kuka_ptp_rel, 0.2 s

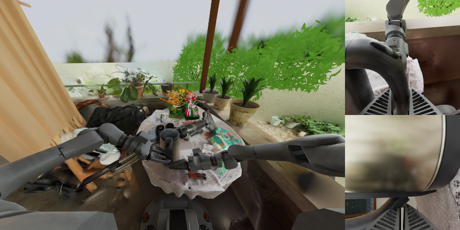R joints -10 -53 -110 -84 125 -31 40, 245 37 53, 3 97 -25, -1 -25 -97, 4. L joints 61 69 25 -114 -38 9 -63, 230 53 153, -5 -86 -50, -100 6 0, 25. Base. Camera -115 26 625, 87 0 -50, 0 -100 0

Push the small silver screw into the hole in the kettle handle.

R: PTP_REL {A1 0.00, A2 -0.09, A3 0.00, A4 -0.20, A5 0.00, A6 0.13, A7 -0.13}
R: GRIP(0.0)
L: GRIP(17.2)
